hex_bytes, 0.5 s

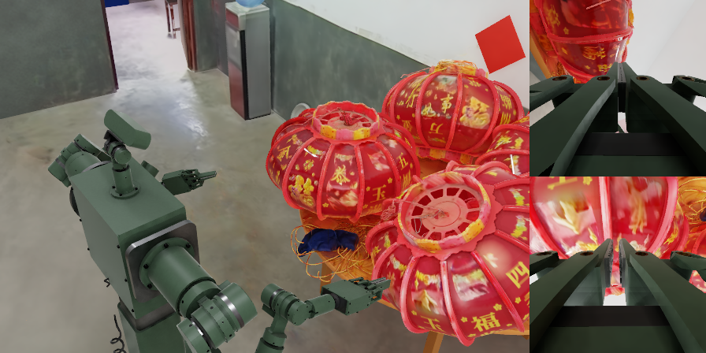R 334 1027 970, 75 32 58, -66 20 73, 7. L -214 1129 1665, 91 -37 -17, -38 -92 -4, 0. Base. Head 0 34. Camera 1298, 0 56 83, 100 0 0

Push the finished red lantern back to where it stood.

90B77B88B7D576D77CEDB800800800800800800FFF800800800800800
